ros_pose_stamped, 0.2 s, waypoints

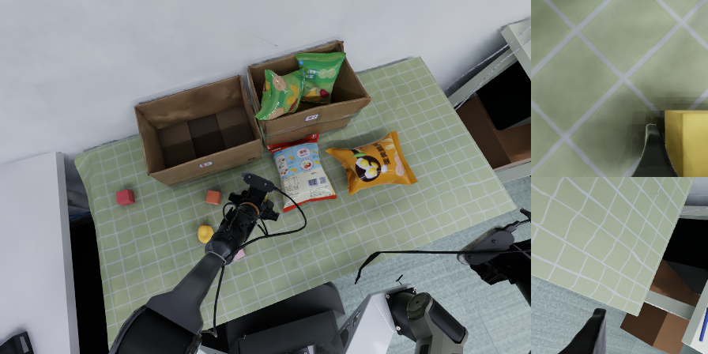R 139 -455 254, 49 -50 -71, 45 -56 70, 99. L 367 -13 15, 34 -27 -90, -64 -77 0, 44. Camera 236 3 763, 25 -7 -97, -26 -97 0
right_pose: {position: {x: 0.1389, y: -0.4555, z: 0.2542}, orientation: {x: 0.870, y: 0.317, z: 0.154, w: 0.345}}
right_gripper: {position: 0.0995}
left_pose: {position: {x: 0.3672, y: -0.0135, z: 0.0150}, orientation: {x: 0.917, y: -0.330, z: 0.211, w: 0.074}}
left_gripper: {position: 0.0443}

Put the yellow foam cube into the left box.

right_pose: {position: {x: 0.1388, y: -0.4554, z: 0.2544}, orientation: {x: 0.870, y: 0.317, z: 0.154, w: 0.345}}
right_gripper: {position: 0.1002}
left_pose: {position: {x: 0.3705, y: -0.0162, z: 0.0179}, orientation: {x: 0.916, y: -0.329, z: 0.215, w: 0.076}}
left_gripper: {position: 0.0334}
